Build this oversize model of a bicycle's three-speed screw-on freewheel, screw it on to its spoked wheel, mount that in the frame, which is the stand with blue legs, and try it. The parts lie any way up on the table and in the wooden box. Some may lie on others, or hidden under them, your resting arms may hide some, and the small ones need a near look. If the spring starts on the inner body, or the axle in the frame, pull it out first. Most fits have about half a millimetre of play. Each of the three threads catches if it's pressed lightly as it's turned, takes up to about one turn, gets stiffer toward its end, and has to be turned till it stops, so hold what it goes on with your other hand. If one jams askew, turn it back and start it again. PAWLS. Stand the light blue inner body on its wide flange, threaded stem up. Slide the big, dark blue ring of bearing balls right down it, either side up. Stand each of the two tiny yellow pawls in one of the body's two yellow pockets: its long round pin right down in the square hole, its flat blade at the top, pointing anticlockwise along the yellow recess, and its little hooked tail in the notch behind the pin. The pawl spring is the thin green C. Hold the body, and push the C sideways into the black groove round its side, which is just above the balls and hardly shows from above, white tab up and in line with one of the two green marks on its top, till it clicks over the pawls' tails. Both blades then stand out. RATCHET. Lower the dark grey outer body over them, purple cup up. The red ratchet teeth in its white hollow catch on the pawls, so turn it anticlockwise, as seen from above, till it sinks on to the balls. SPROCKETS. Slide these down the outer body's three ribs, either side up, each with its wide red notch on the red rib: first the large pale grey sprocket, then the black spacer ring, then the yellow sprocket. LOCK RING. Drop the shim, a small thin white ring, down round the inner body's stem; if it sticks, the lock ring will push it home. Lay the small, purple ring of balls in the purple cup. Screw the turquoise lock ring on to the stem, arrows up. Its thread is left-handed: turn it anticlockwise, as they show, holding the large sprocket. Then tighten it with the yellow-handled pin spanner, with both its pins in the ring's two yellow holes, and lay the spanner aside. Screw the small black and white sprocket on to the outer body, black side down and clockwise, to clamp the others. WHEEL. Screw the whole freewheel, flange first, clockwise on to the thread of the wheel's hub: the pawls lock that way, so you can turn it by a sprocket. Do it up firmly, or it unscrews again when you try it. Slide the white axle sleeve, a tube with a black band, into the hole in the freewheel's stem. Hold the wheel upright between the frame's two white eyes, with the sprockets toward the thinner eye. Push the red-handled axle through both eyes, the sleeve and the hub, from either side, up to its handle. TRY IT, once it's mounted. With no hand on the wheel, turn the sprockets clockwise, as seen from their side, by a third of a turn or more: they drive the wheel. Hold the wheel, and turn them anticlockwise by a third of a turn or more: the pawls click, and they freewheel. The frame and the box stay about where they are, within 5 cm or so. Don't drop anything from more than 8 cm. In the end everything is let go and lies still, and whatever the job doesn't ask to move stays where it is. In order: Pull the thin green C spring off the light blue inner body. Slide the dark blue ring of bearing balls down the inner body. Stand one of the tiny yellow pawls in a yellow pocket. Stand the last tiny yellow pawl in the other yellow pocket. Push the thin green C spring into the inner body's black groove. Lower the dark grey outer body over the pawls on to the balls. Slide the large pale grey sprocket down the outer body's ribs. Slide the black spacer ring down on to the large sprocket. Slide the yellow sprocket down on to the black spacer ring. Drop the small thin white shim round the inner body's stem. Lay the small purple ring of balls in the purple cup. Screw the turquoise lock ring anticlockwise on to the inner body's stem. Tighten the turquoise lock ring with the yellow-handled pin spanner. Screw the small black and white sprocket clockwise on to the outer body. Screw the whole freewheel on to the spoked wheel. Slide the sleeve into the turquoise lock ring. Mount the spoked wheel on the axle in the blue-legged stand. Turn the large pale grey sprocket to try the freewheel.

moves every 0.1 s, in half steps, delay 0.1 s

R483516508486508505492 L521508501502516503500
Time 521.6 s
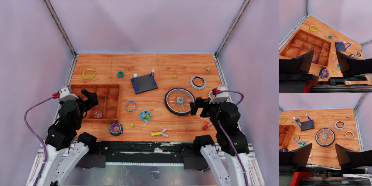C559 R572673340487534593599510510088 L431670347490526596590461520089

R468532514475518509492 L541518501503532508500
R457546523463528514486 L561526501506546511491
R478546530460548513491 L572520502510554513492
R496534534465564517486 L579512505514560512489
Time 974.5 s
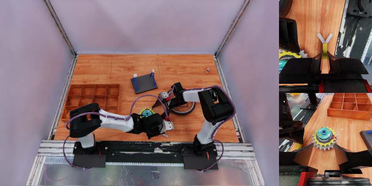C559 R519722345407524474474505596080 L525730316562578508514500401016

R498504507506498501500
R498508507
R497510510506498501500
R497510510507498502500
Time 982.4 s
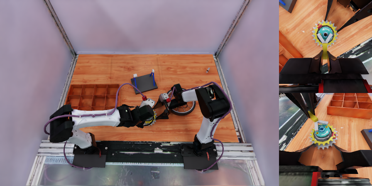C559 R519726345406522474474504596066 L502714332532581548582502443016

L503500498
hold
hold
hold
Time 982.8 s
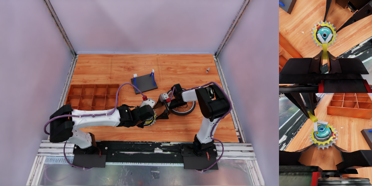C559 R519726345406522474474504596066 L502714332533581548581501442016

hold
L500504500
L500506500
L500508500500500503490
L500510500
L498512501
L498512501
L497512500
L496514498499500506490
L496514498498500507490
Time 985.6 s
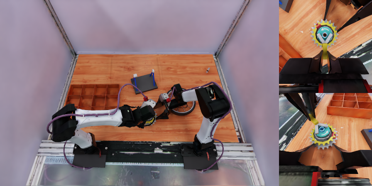C559 R519726345406522474474504596066 L502717332531583547581503442016

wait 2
L502500499498494501490
L505500496498488501490
L505500496498482501490
L506500495500478500490
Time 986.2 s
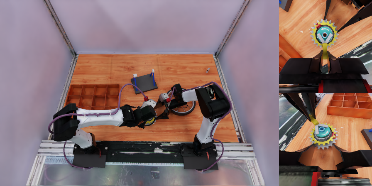C559 R519726345406522474474504596066 L503717332529583547582503443016

L506500495502476499490
L508500497502476499490
L508498497500474497490
L508498497500474497490
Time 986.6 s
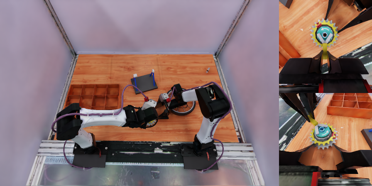C559 R519726345406522474474504596066 L503717331525583549586505449016

L508498497500472497490
L510498497502470496490
L510498497501468494490
L510498497502466493490
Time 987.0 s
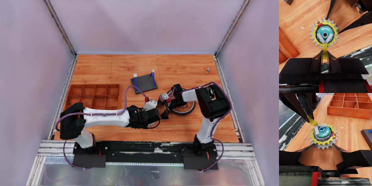C559 R519726345406522473473503596066 L504717331520584551589506455016

L512498499501466492490
L513498497501466492490
L516498498500464490490
L516496498501464489490
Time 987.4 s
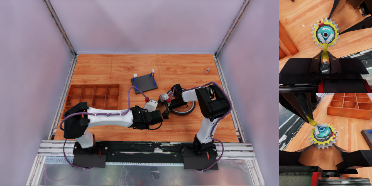C559 R519726345406522473473502596066 L504717330514584553592509462016

L516496498501468489490
L516496498502472486490
L516496498501476484490
L516496498501480484490
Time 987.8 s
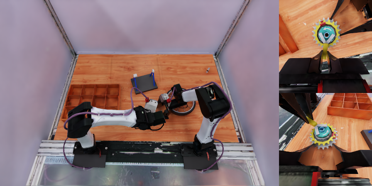C559 R519726345406522473473502596066 L505717330509584554594511468017

L516496498501480484490
L516496498501480484490
L516496498501482484490
L514496499501484484490
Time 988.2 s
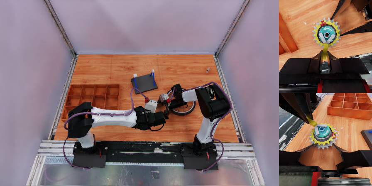C559 R519726345406522473473502596066 L505717330508583555595510470017

L514496499499486486490
L514496499500490487490
L514496499500492490490
L516496501500496490490
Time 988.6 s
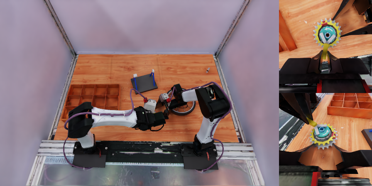C559 R519726345406522473474504596066 L504717330507583555597508475018

L516494501501498492490
L516494501500500493490
L516494501500500493490
L510494503500512493490
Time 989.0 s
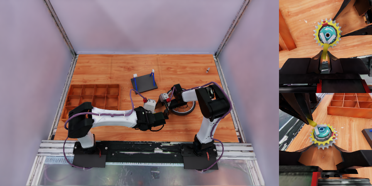C559 R519726345406522473474505596066 L505717330507583555597508477018

L504494505500524493490
L499494506500536493490
L496494508500546493490
L496486505499544498490
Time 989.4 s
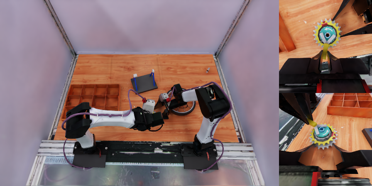C559 R519726345406522473474506596066 L504718330512583555596504474018

L496478505500540503490
L495478504502532506490
L495472504504528505490
L495466504504524505490
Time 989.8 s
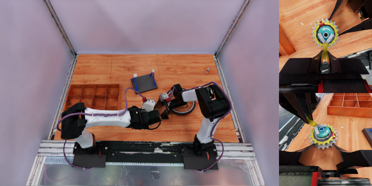C559 R519726345406522473474506596066 L505717330518583552594501466016

L495462506504522505490
L495462506504522505490
L495464506505522504490
L493464508506520505490
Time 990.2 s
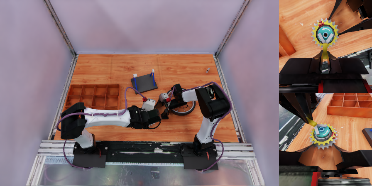C559 R519726345406522473474506596066 L505717330518584551593501464016

L493466508506520505490
L493466508506520505490
L495466506505520504490
L494468505505518504490
L494474505505516504490
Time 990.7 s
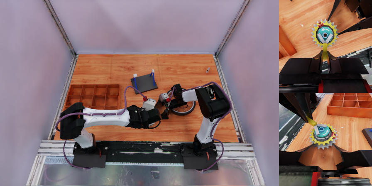C559 R519726345406522473474505596066 L505715330520584551592501462016

L491486505505514506490
L480518500503512518490
L476538498500510523490
L476538495499506521490
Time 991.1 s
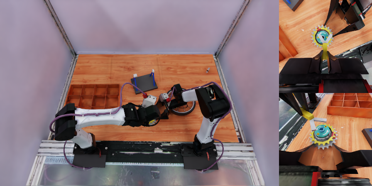C559 R519726345406522473474505596066 L507708331528580553591496458016

L478534497498502517490
L479526496497500512490
L486514498499500508490
L493506500
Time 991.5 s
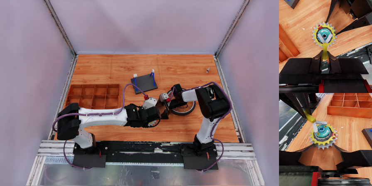C559 R519726345406522473474505596066 L505712331523583551590503456016

hold
hold
hold
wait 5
R500500500503500500516 L488478517500496497490
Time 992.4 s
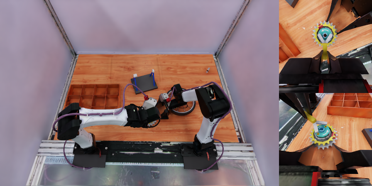C559 R519726345406522473474505596066 L504712331522583551589504455016

R500500500503500500516 L477456533502494496490
R500480500503500500515 L460456553505494494490
R499460496 L452458569507494492490
R498440494 L454470571507498490490
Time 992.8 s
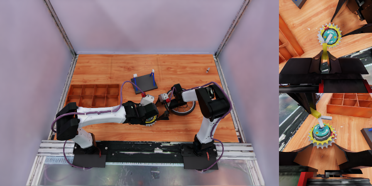C559 R519727346407525474474503597080 L500710336518583553591506459016

R502418496494500505500 L454492571507500490490
R507406500494500505500 L462506569507502490490
R511406501492500503500 L471506570507504487490
R537422502491502495500 L480506573511504484490
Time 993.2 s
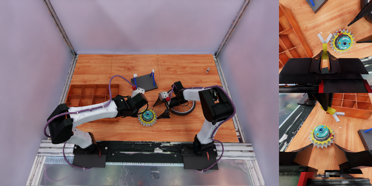C559 R520722347408529475474501597080 L488712346514583554593507465016

R561436504491506485500 L483510573511504481490
R579446507491508479500 L484512575513504480490
R586452504491508475500 L491514567514506482490
R587454501492506473500 L502516562515506481490
